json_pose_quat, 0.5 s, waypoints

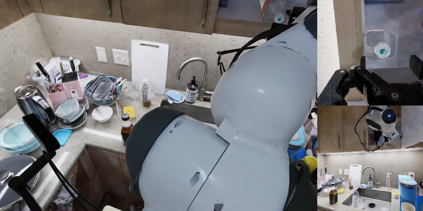R 665 -186 699, 98 19 0, 0 0 100, 72. Camera -107 -10 977, 67 23 -70, 33 -95 0
{"arm": {"position": [0.665, -0.186, 0.699], "rotation": [0.451, 0.451, 0.543, 0.546], "gripper": 0.072}}

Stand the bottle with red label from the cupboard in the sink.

{"arm": {"position": [0.682, -0.181, 0.698], "rotation": [0.455, 0.450, 0.544, 0.543], "gripper": 0.050}}
